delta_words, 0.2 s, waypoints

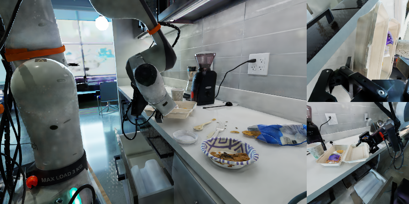R 36 229 759, 18 59 79, 12 -81 57, 82. Camera 290, -1 24 97, 100 4 0

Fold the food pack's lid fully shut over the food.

R left 4 up 32 near 2 tipnear 1 open 1
